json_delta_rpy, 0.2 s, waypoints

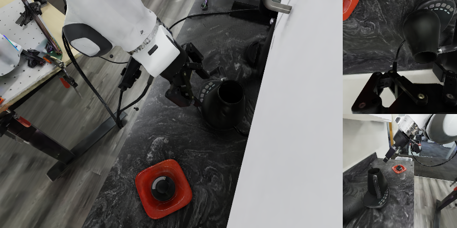R 701 291 249, 53 34 -77, -42 90 10, 75. Camera 844 22 714, -30 33 -90, 75 66 -1

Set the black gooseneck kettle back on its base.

{"arm": {"position": {"x": 12.1, "y": 55.7, "z": -7.0}, "rotation": {"roll": -0.6, "pitch": 3.3, "yaw": -5.7}, "grip": 1.00}}
